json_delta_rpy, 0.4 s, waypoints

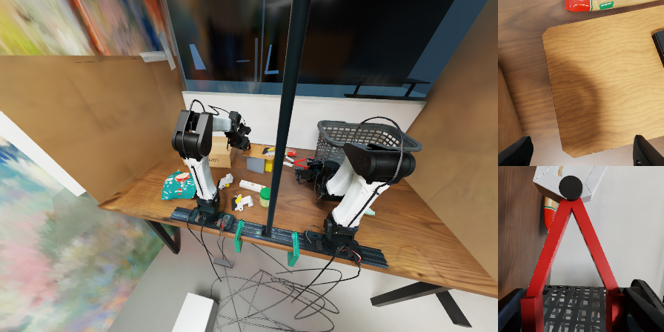R 361 -169 141, 94 32 -16, 13 11 99, 68. L 408 199 175, 59 -22 -78, -33 -94 1, 70. Camera -296 9 621, 76 17 -63, 22 -98 0

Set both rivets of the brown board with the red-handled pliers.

{"right": {"position": {"x": -5.0, "y": 2.8, "z": -8.0}, "rotation": {"roll": 7.1, "pitch": 7.1, "yaw": -6.6}, "grip": 0.61}, "left": {"position": {"x": 10.8, "y": 52.5, "z": 11.3}, "rotation": {"roll": 0.1, "pitch": -0.1, "yaw": 1.6}, "grip": 0.55}}
